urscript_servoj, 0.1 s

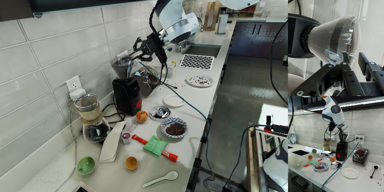R joints -27 11 16 -111 88 159 -15, 739 -126 363, 85 22 -48, 46 14 88, 24. Camera 303 534 626, 42 -72 -55, -88 -47 -6
servoj([-0.4633, 0.1858, 0.2822, -1.9386, 1.5398, 2.7838, -0.2533])
rq_move(187)

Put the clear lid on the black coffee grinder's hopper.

servoj([-0.4781, 0.1042, 0.2631, -2.0335, 1.5107, 2.7459, -0.2186])
rq_move(132)
